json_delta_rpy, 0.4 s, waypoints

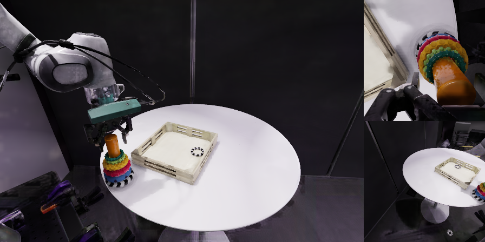R 368 42 154, -1 -1 -100, -99 14 1, 76. Camera 185 -486 528, 61 63 -48, 72 -69 -1

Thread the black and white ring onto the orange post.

{"arm": {"position": {"x": 59.6, "y": -15.4, "z": 77.0}, "rotation": {"roll": 0.7, "pitch": -0.1, "yaw": 4.6}}}
